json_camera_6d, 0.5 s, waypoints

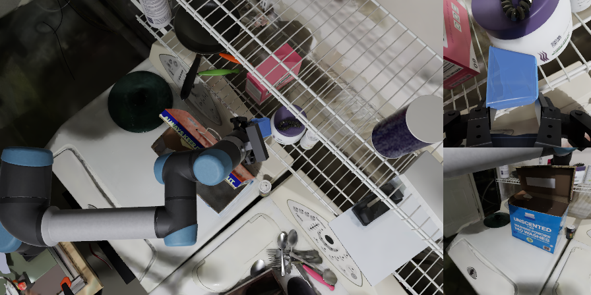R 85 -40 1130, 38 -30 87, 33 93 18, 40. Camera 1448, 0 -23 -97
{"arm": {"position": [0.085, -0.040, 1.130], "rotation": [0.865, -0.219, -0.451, 0.328, 0.928, 0.178], "gripper": 0.040}}

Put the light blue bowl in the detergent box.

{"arm": {"position": [0.086, -0.035, 1.097], "rotation": [0.864, -0.218, -0.453, 0.327, 0.929, 0.176], "gripper": 0.000}}
